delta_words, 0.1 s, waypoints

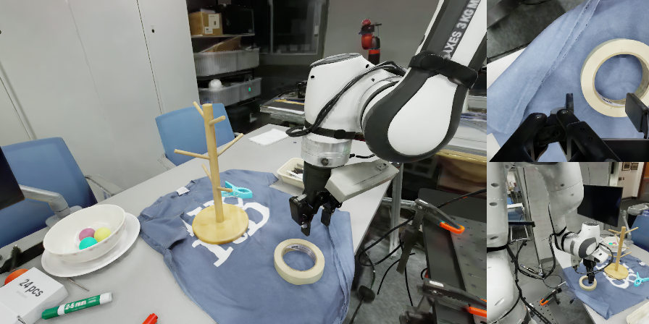R 146 371 410, 0 100 1, -88 0 -48, 56. Camera 470, -2 45 90, 100 4 0

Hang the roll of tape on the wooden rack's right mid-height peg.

R right 2 down 21 away 1 tipaway 0 close 1
